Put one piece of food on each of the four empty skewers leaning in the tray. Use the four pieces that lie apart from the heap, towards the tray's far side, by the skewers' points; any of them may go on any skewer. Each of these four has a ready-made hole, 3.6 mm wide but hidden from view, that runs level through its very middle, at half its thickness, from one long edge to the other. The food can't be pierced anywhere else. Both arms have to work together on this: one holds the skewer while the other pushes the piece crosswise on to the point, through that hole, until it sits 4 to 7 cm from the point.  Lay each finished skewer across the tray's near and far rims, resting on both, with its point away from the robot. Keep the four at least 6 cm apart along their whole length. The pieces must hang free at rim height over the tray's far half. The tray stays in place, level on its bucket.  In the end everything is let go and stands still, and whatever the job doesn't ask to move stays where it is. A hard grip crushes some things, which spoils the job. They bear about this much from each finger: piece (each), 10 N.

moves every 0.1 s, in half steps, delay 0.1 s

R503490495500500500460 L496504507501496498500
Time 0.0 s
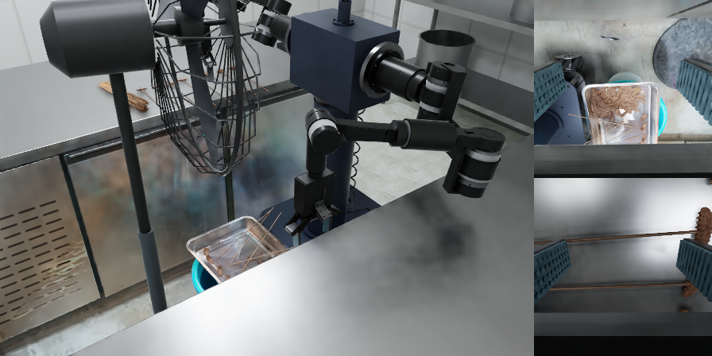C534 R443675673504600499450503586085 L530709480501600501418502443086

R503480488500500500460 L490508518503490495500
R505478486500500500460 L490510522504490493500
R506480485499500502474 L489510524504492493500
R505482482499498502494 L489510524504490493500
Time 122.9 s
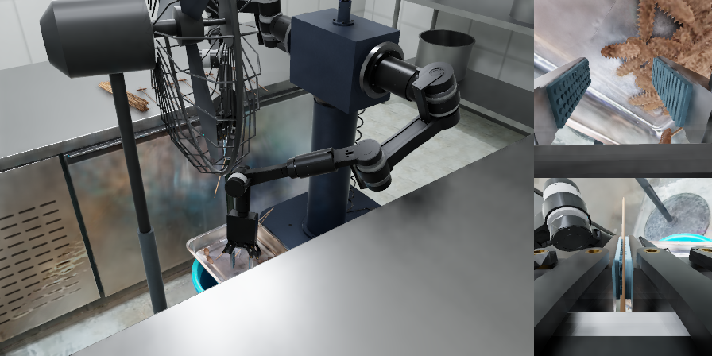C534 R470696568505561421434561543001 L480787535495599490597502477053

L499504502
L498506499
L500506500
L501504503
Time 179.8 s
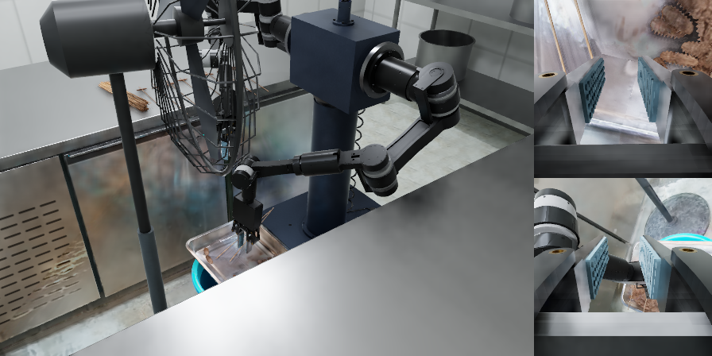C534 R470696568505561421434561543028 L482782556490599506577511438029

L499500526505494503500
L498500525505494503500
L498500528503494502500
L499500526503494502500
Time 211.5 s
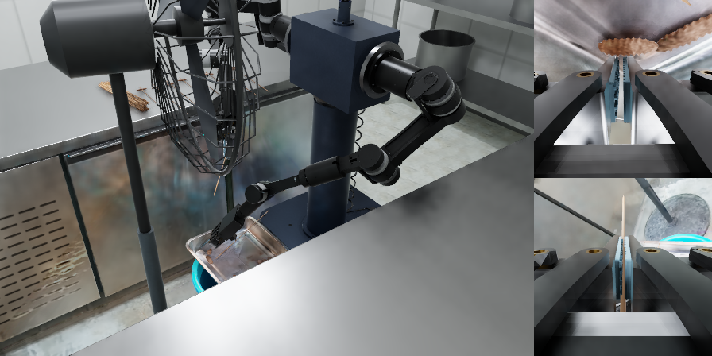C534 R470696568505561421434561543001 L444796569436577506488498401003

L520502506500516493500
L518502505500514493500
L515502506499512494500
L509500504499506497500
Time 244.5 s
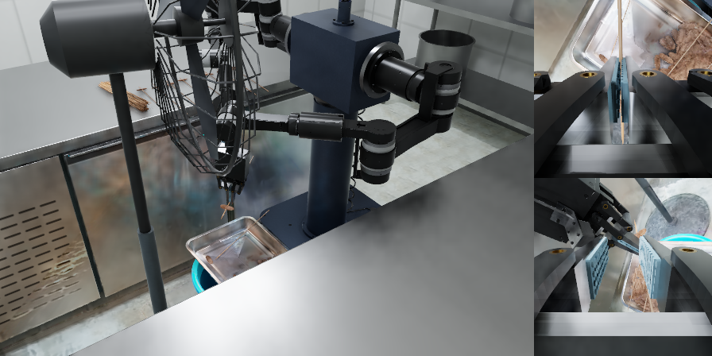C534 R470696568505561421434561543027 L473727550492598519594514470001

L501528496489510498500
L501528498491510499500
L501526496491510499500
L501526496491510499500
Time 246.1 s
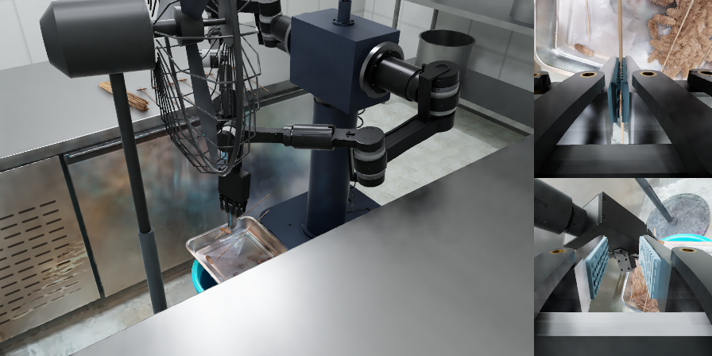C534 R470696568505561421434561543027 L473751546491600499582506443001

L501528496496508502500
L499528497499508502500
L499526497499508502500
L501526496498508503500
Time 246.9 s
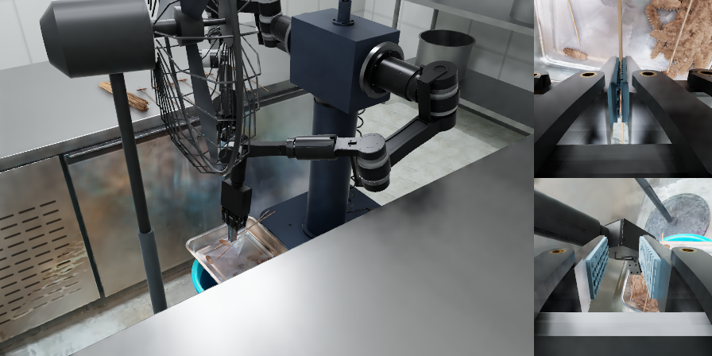C534 R470696568505561421434561543027 L473762544488599497573507432001

L499528497500508500500
L501528496500508500500
L501526496500506500500
L499526497499508497500
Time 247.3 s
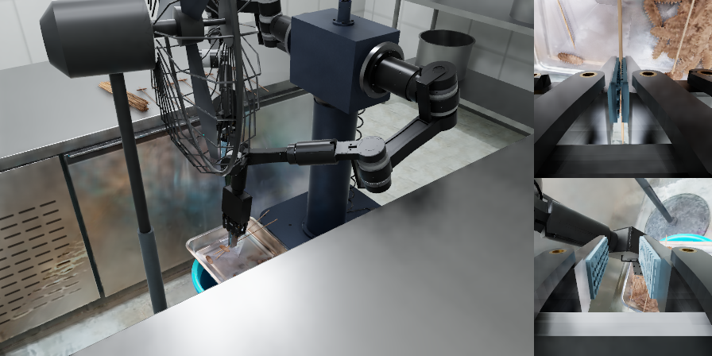C534 R470696568505561421434561543027 L472767543488599498570507428001

L499528497499508497500
L501526498501508498500
L499526497501506498500
L499526497501504498500
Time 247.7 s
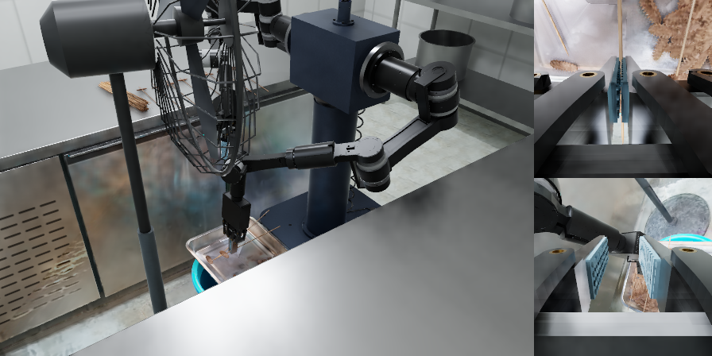C534 R470696568505561421434561543027 L472774542490599498565506424001

L500516500
L500514500501504498500
L500518500
L501518498
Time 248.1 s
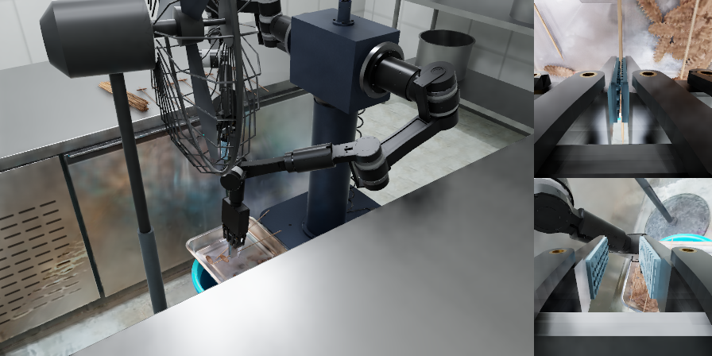C534 R470696568505561421434561543027 L472778541491600499562505422001

L500516500500502500500
L500516500
L500514500
L500512500
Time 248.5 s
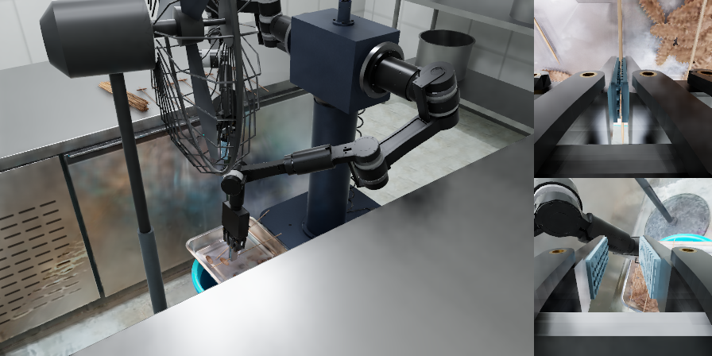C534 R470696568505561421434561543027 L472781542491600500562505422001

L500510500
L500510500
L500510500
L500508500
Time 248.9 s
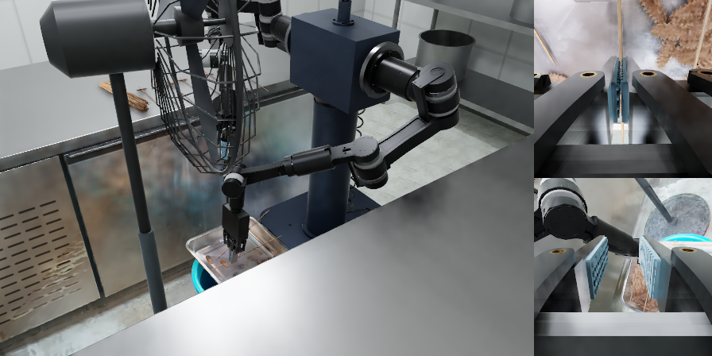C534 R470696568505561421434561543027 L472784541491600500562505422001

L500508500
L500508500500502500500
L500506500
L502504501
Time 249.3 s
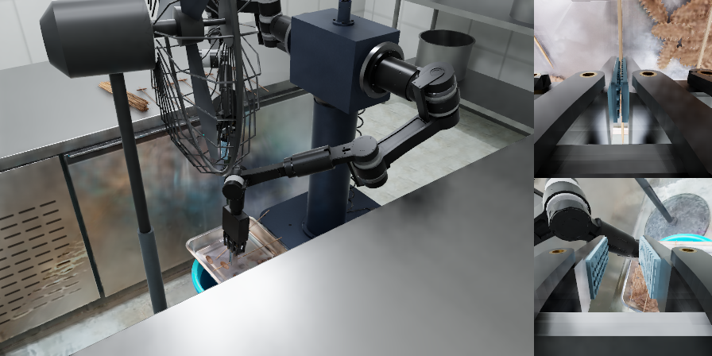C534 R470696568505561421434561543027 L472785541491600500561505421001

L502504501
L500504500
L498504499
L500506500
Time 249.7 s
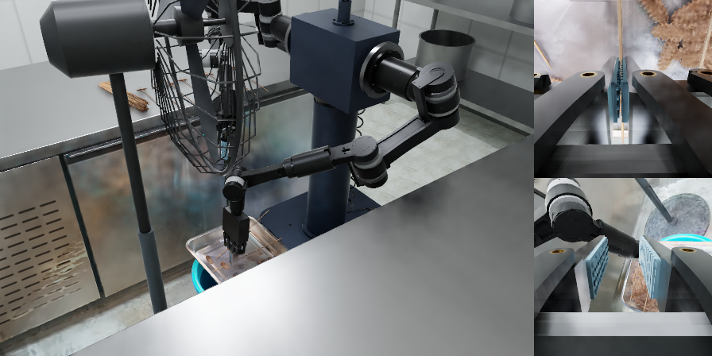C534 R470696568505561421434561543027 L472786541491600500561505421001

L499506502
L500504500
L500504500
L500506500
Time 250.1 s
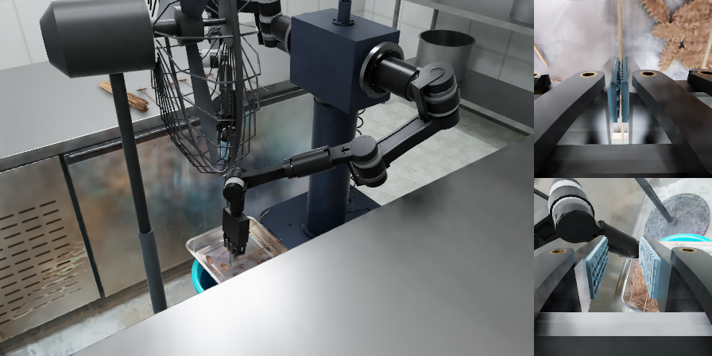C534 R470696568505561421434561543027 L472787541491600500561505421001

L500504500
L499504502
L499504502
hold
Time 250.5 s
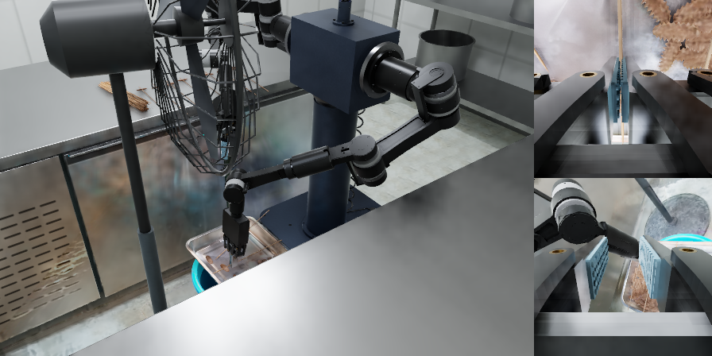C534 R470696568505561421434561543027 L472788541491600500561505421001

hold
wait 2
L500500500500500500529
L500500500500500500529
L500500500500500500523
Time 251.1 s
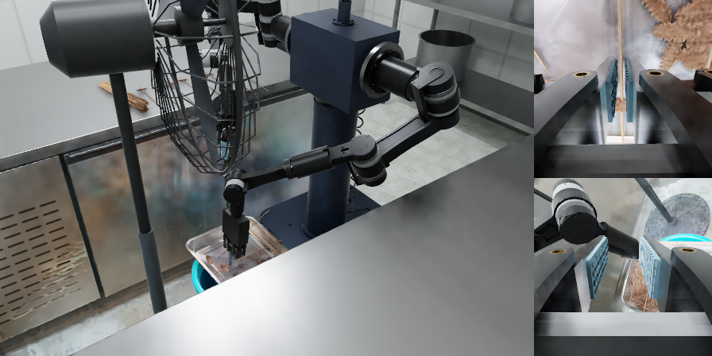C534 R470696568505561421434561543027 L472788541491600500561505421015

L501500498500500500506
hold
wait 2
L500488500
L500478500
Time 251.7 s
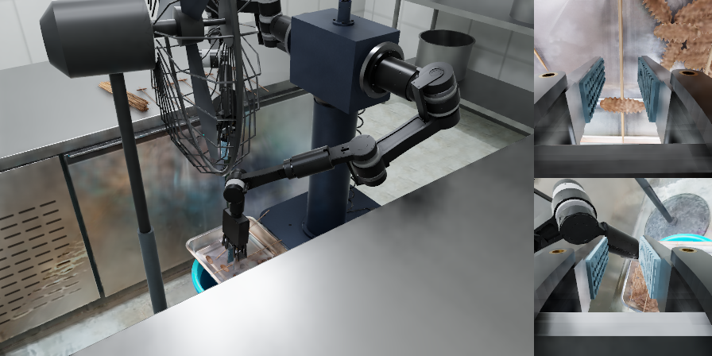C534 R470696568505561421434561543027 L472788542491600500561506421029

L498478503
L499482509499498504500
L498486513500498507500
L499490509498498506500
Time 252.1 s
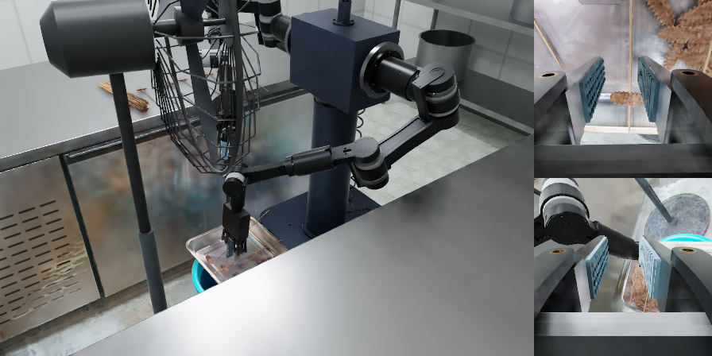C534 R470696568505561421434561543027 L472784544489599500561507421029

L498492513498496506500
L498494518499498509500
L498498521499498512500
L497500522499496512500
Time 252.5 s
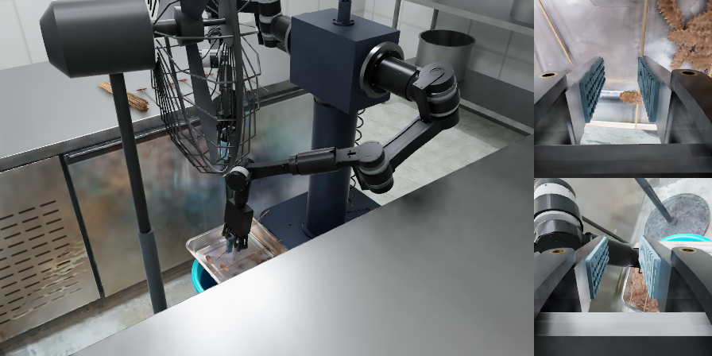C534 R470696568505561421434561543027 L471782547483598499563510423029

L499500523498496511500
L500500524498496511500
L501500527499498509500
L500500524499498509500
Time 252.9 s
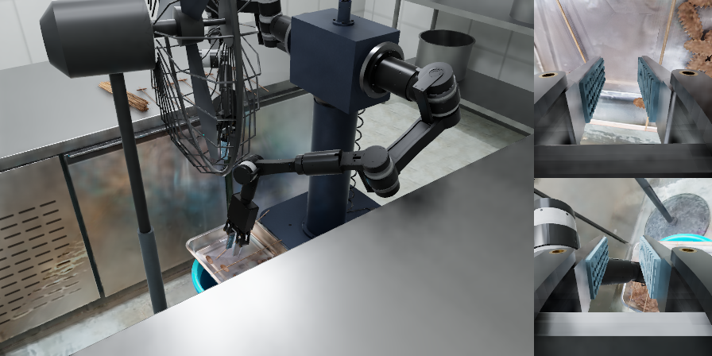C534 R470696568505561421434561543027 L471782552475597497564514425029

L500500524499496509500
L504500527498498506500
L504500527499498504500
L504500527501496506500
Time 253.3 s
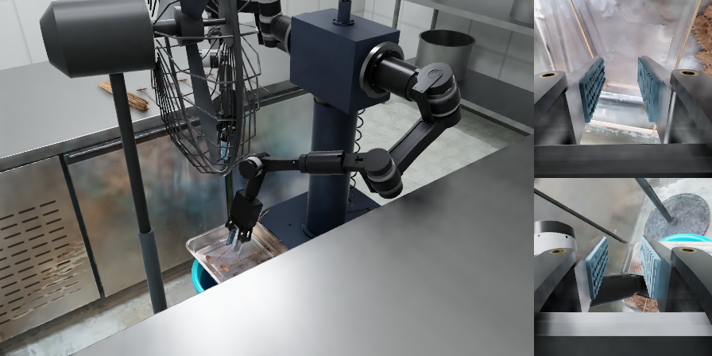C534 R470696568505561421434561543027 L471782557469595495566517427029

L504500527502496504500
L505500525503498502500
L502498526504498501500
L502500526507496500500
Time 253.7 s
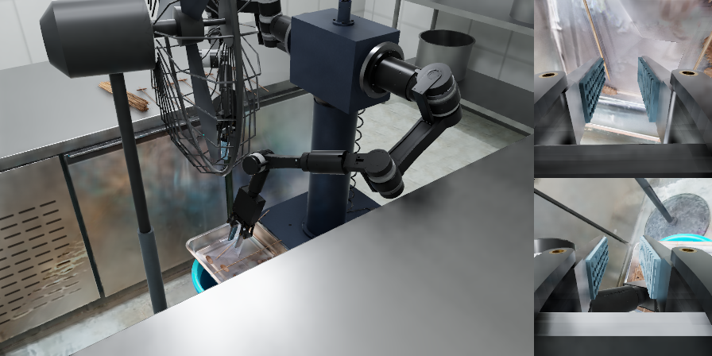C534 R470696568505561421434561543027 L472782562467594496567520428029

L504500527509496497500
L504500527511496495500
L502500516506498499500
L501500513508498498500
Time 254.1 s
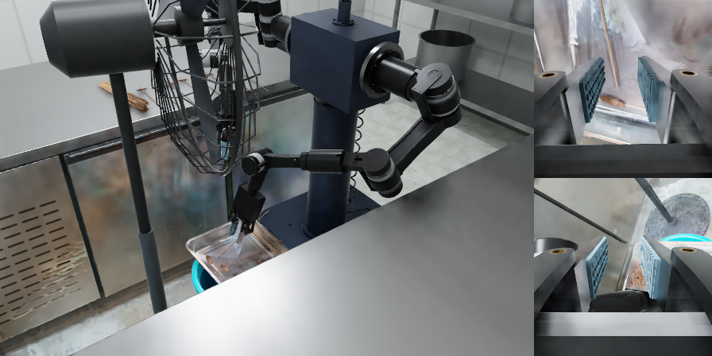C534 R470696568505561421434561543027 L472782568469595501569523432029

L500500517512496496500
L500498517509498497500
L500502514508498496500
L499504516511498495500
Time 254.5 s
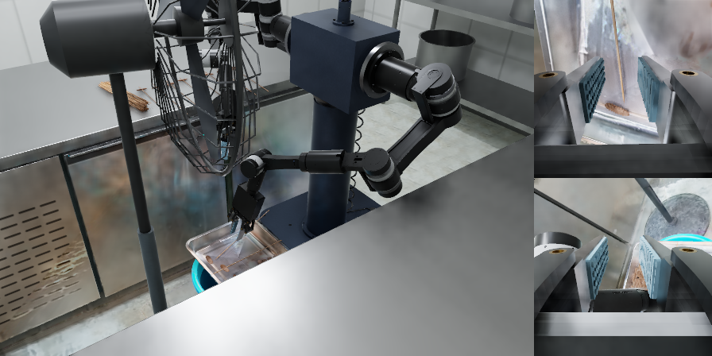C534 R470696568505561421434561543027 L473782572471595507571527435029

L499502516511498495500
L499504512509498497500
L500506510507498497500
L502506508507498497500
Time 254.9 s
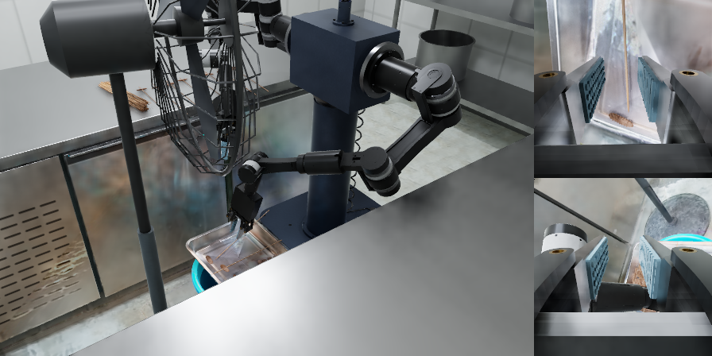C534 R470696568505561421434561543027 L472783575474596514573529438029

L500504507
L499504504504498498500
L501506506
L501506506504498498500
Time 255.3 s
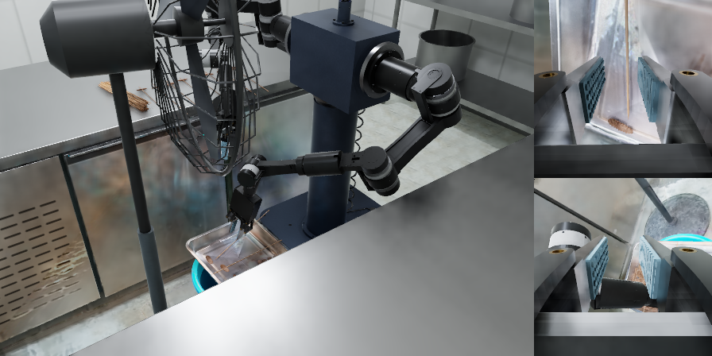C534 R470696568505561421434561543027 L472784576475595517574530440029

L501504506
L499504504503500499500
L499502504
L500502500
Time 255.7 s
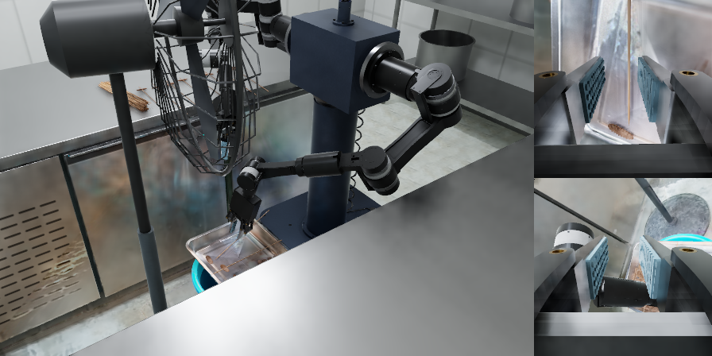C534 R470696568505561421434561543027 L472785577476595519574531441029

L500504500
L500506500
L500506500
L500504500
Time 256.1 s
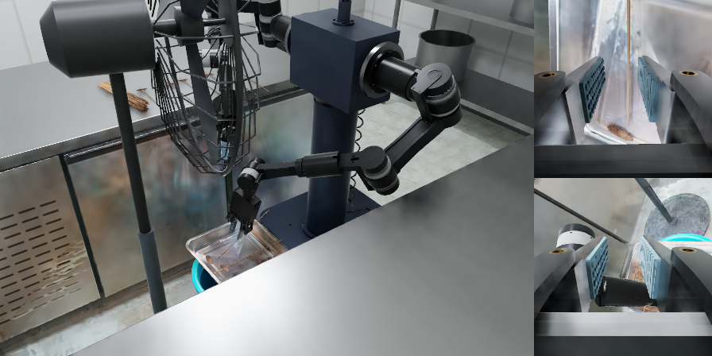C534 R470696568505561421434561543027 L472786577476595519574531441029

L502504501
L502504501
L500504500
L500504500
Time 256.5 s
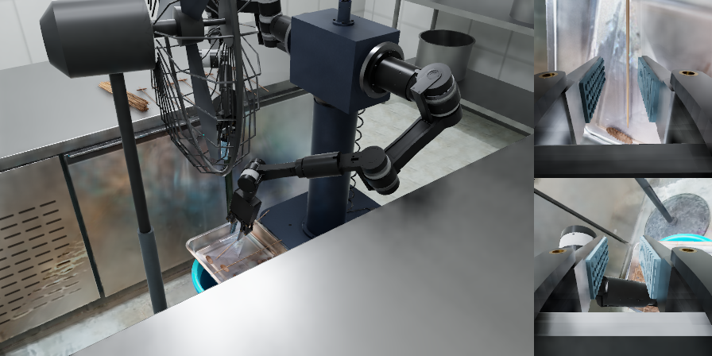C534 R470696568505561421434561543027 L472787578476595519575531441029

L500506500
L500506500
hold
hold
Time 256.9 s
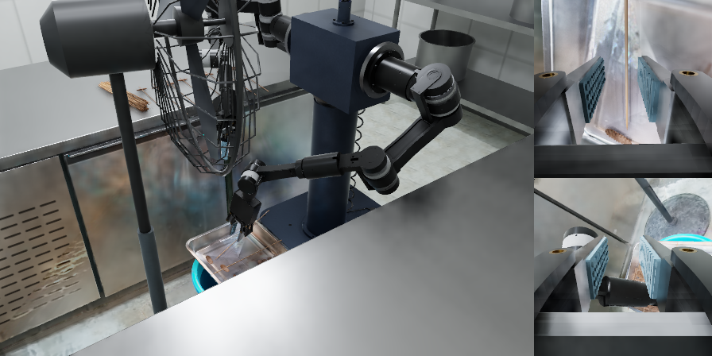C534 R470696568505561421434561543027 L472788577476595519575531441029

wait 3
L496506499503498502493
L492510497507498507493
L493510496507498507490
L494510494504496505500
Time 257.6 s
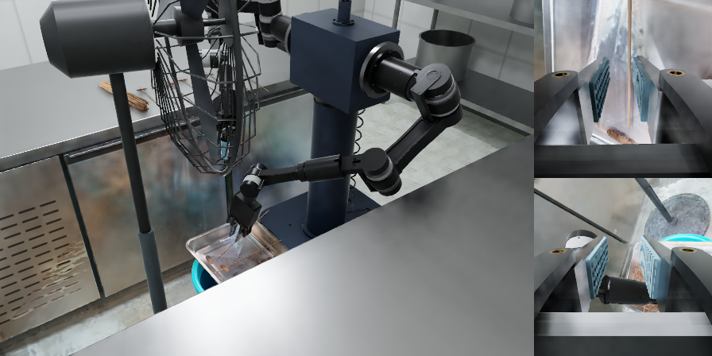C534 R470696568505561421434561543027 L471789577473594522574535442020

L495510497502498504500
L497510498503498502500
L497508501503498502500
L498508499
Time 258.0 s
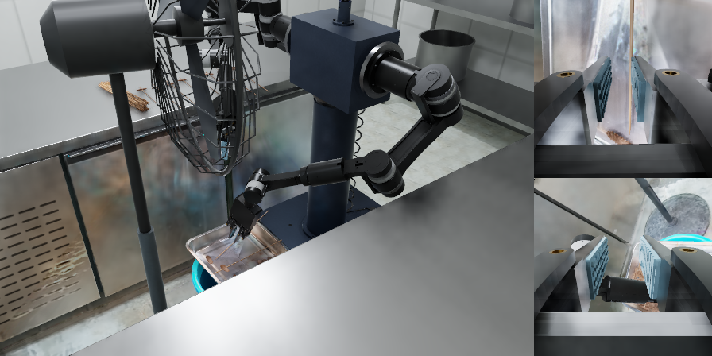C534 R470696568505561421434561543027 L470791578470592524574539444017

L500508500
L500506500502500501500
L498506499
L498506499
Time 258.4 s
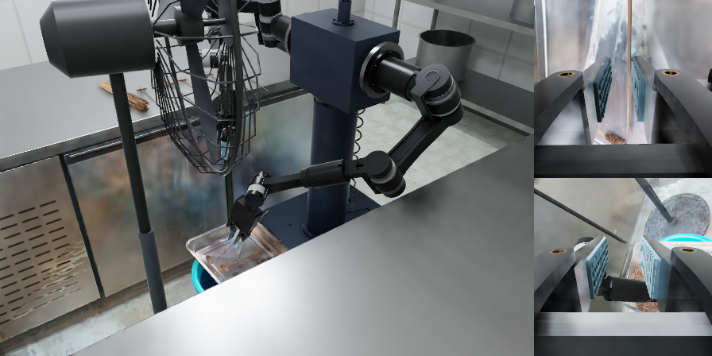C534 R470696568505561421434561543027 L470792577469592525573540445017

L500506500
hold
L500502500
L500504500
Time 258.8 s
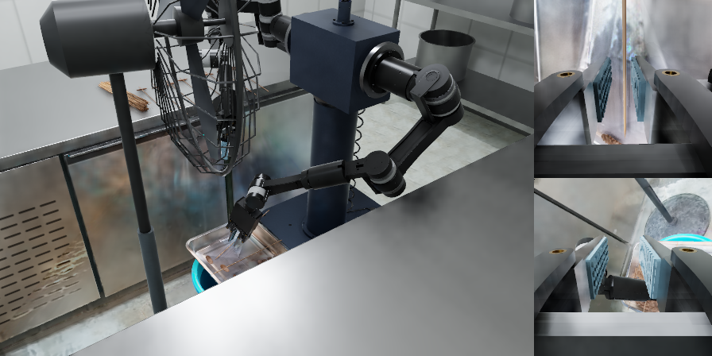C534 R470696568505561421434561543027 L470794577469592525573540445017

L500506500
L500504500
L500504500
L500504500
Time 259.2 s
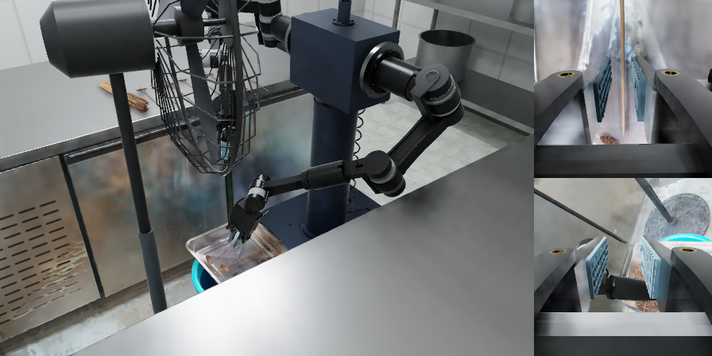C534 R470696568505561421434561543027 L470795577469592525573540445017

L500504500
L500506500
L502506501
hold
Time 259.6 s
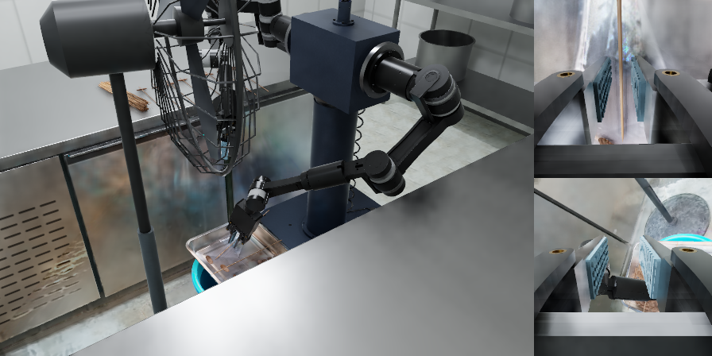C534 R470696568505561421434561543027 L470796577469592525573540445017

hold
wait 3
L500500500500500500495
L498500499502500501495
L500500500502500501493
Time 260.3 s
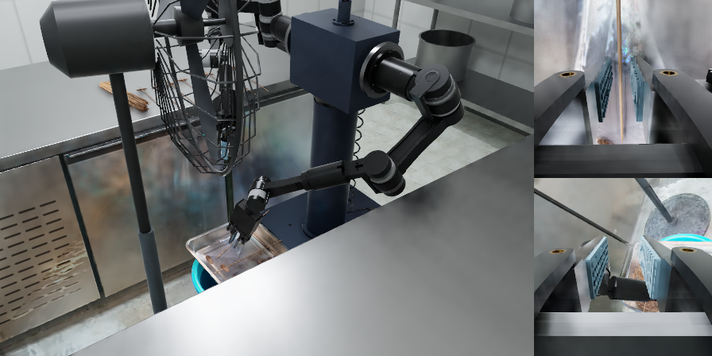C534 R470696568505561421434561543027 L470796577469592525573540445013

L500500500500498500495
L498500499500498500495
hold
hold
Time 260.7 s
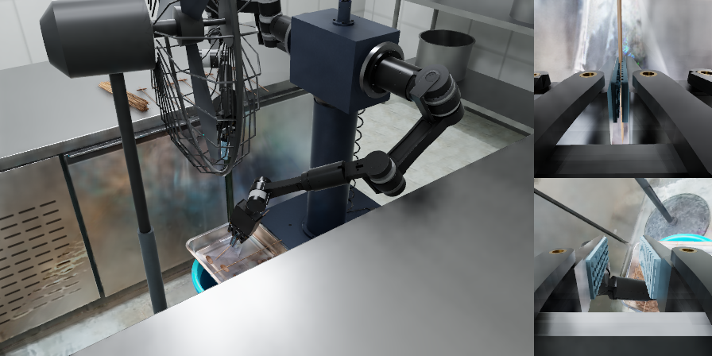C534 R470696568505561421434561543027 L470796577468592525574540446001

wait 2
L500488500498500499500
L500476500
L498474499498500499500
L501474498
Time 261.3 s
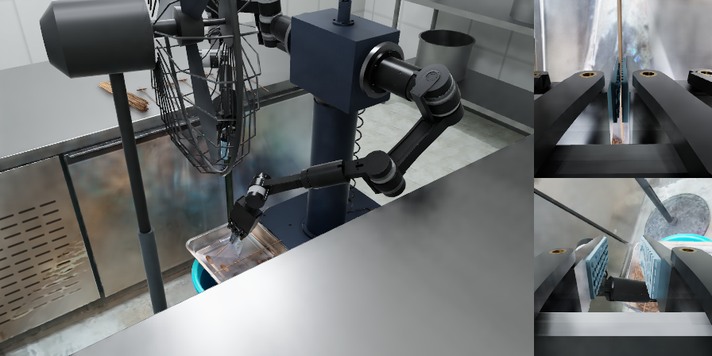C534 R470696568505561421434561543027 L470793578469592525574540445001

L501472498499500497500
L501474496
L499474497498498496500
L501474496499498494500
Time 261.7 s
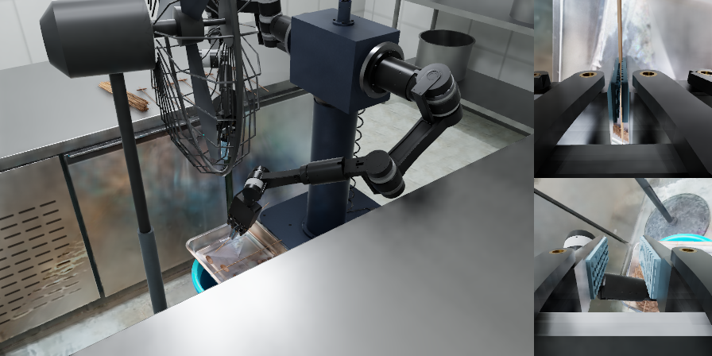C534 R470696568505561421434561543027 L470787577471593524575538445001

L501474496501498496500
L502476494502496494500
L501474491503496492500
L502474494503496495500
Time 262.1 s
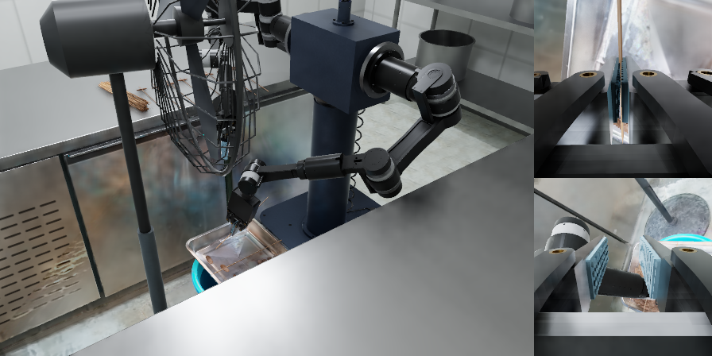C534 R470696568505561421434561543027 L470782576474594524577535447001

L502476494502496494500
L502474489503494492500
L501474491503494492500
L503476492503496492500
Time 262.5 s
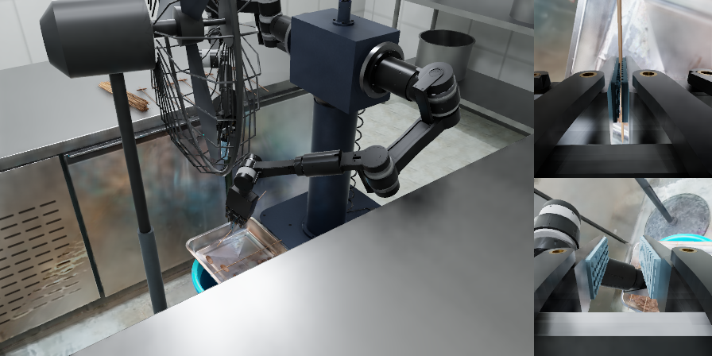C534 R470696568505561421434561543027 L471776574478594525581532451001

L503474492502496494500
L503476492502496494500
L503476492503496492500
L504474491503496492500
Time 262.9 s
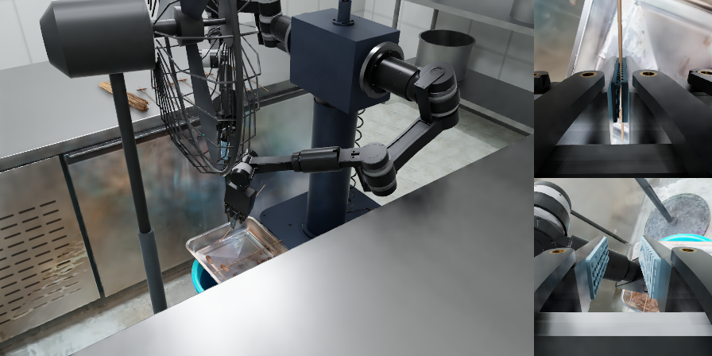C534 R470696568505561421434561543027 L472771572483595526584528454001

L503476488502496494500
L504476491503496492500
L502474489503496492500
L502476489502496494500
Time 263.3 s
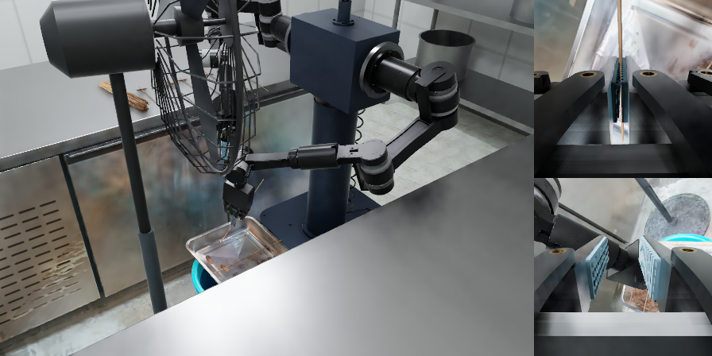C534 R470696568505561421434561543027 L473766570487595527587524457001

L504476491503496492500
L503476488501494491500
L503476488500496493500
L504476491502496494500
